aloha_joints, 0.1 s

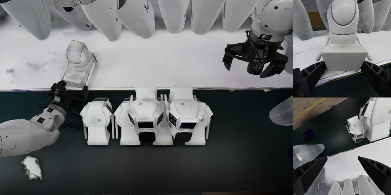R joints 38 -50 -53 -82 19 -45 76, 450 -303 284, -10 -12 -99, 33 93 -14, 90. L joints 22 -41 46 -77 -97 -41 13, 519 299 16, 88 -21 -42, -23 -97 0, 90. Camera 156 -1 851, 34 0 -94, 0 -100 0
[0.382, -0.707, 0.800, -1.341, -1.693, -0.714, 0.232, 1.00, 0.666, -0.866, -0.929, -1.439, 0.333, -0.785, 1.327, 1.00]

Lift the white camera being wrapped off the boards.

[0.382, -0.712, 0.798, -1.338, -1.695, -0.711, 0.232, 0.56, 0.666, -0.866, -0.929, -1.439, 0.333, -0.785, 1.327, 0.99]
